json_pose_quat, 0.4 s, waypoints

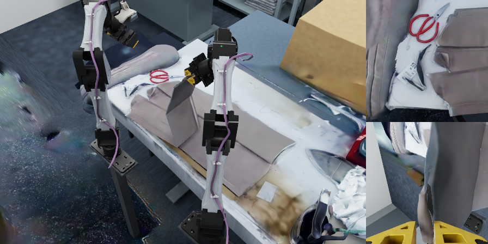R 299 119 298, -12 71 -70, -3 -70 -71, 9. L 279 441 313, 50 -1 -87, 1 -100 1, 93. Camera -370 -481 1083, 48 45 -75, 68 -73 0
{"right": {"position": [0.299, 0.119, 0.298], "rotation": [0.385, -0.921, -0.010, 0.064], "gripper": 0.009}, "left": {"position": [0.279, 0.441, 0.313], "rotation": [0.005, 0.966, 0.004, 0.259], "gripper": 0.093}}

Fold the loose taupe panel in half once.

{"right": {"position": [0.302, 0.180, 0.277], "rotation": [0.396, -0.916, -0.022, 0.051], "gripper": 0.006}}
